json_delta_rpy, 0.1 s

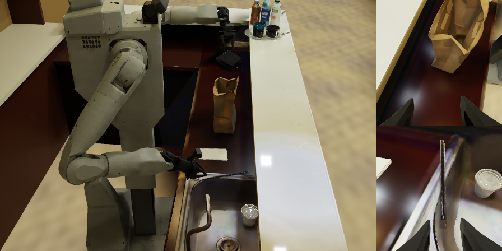R 313 -212 232, 84 16 -53, 18 -98 0, 31. L 524 522 547, 9 -70 -71, -99 -12 0, 50. Base. Head -6 57. Camera 148 -1655 1495, 5 82 -56, 100 -6 0

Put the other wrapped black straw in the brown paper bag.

{"right": {"position": {"x": 1.8, "y": -1.5, "z": -3.1}, "rotation": {"roll": -0.2, "pitch": 0.1, "yaw": -0.3}, "grip": 0.34}, "left": {"grip": 0.55}}
